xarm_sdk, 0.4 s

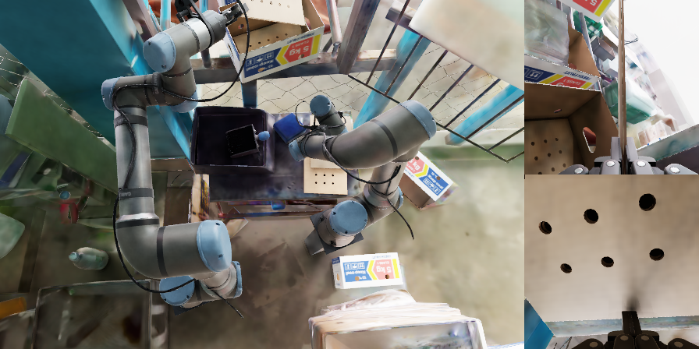R 459 -481 621, 20 -36 -91, 60 78 -18, 0. L 583 -161 1247, 48 -81 -34, -37 -54 75, 6. Camera -101 50 2031, 28 -11 -95, -36 -93 0
right.set_servo_cartesian([459.3, -480.6, 620.9, -168.9, 21.9, 146.3])
right.set_gripper_position(0)
left.set_servo_cartesian([583.0, -160.5, 1246.6, 114.5, -34.1, 16.4])
left.set_gripper_position(58)

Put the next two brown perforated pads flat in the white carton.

right.set_servo_cartesian([459.3, -480.6, 620.7, -169.0, 21.9, 146.2])
right.set_gripper_position(1)
left.set_servo_cartesian([592.3, -188.9, 1134.3, 122.4, -31.0, 10.6])
left.set_gripper_position(0)
